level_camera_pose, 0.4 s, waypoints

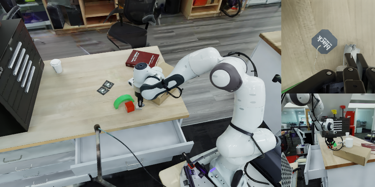R -3 1016 787, -1 100 0, -3 0 -100, 7. Camera 1057, 0 75 66, 100 0 0
R499754447499600500497500400007

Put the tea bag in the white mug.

R505724456500600500468500405000
